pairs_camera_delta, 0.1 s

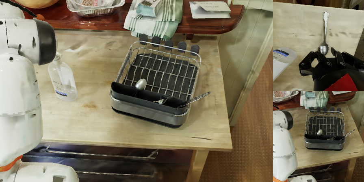R -500 24 1275, 0 70 72, -100 1 0, 53. Camera 1050, 0 -62 -78

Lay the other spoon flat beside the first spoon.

position x=+39 y=-20 z=-63 rotation rx=+1.3 ry=+0.1 rz=+1.3 grip=-5
